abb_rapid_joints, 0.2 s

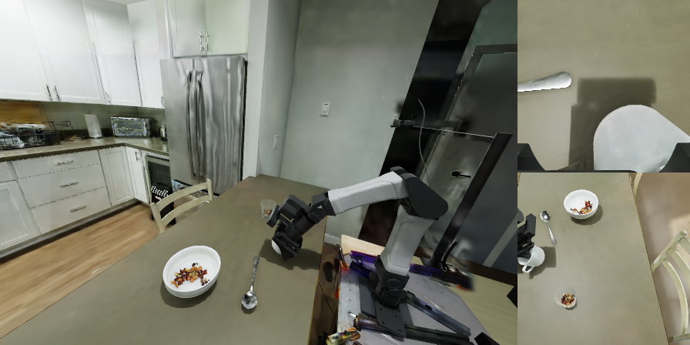R joints 9 91 59 -30 6 1, 337 35 28, 48 -3 -88, 9 -99 8, 47. Camera 250 560 532, 38 -86 -34, -90 -43 8
MoveAbsJ [8.7,90.8,58.8,-30.0,5.8,1.1], vmax, fine, tool0;
g_MoveTo 46.6;

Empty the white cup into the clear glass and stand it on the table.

MoveAbsJ [9.1,89.4,60.7,-27.3,6.4,0.8], vmax, fine, tool0;
g_MoveTo 46.1;
